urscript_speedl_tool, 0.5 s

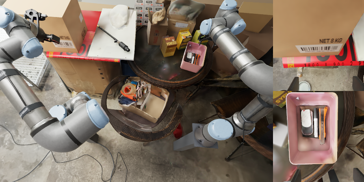R 524 809 772, 3 100 -2, 94 -3 -34, 87. L -474 643 630, 3 88 48, 100 2 -9, 88. Camera 1081, 2 90 44, 100 -2 0

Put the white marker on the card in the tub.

halt
